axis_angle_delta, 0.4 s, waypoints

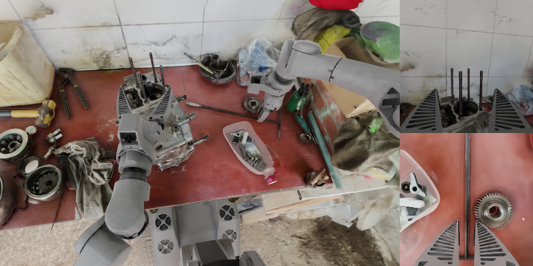R 567 -263 27, 0 0 -100, 94 -34 0, 33. L 518 163 304, 99 -14 -10, -13 -99 6, 119. Camera 109 116 830, 45 -13 -88, -15 -99 8

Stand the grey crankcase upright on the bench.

right position: 0.0 -0.1 0.1; rotation: -0.39 -0.70 0.60 0.1; gripper: 3.3
left position: 1.6 -2.1 1.0; rotation: 0.10 0.00 0.99 25.6; gripper: 12.0
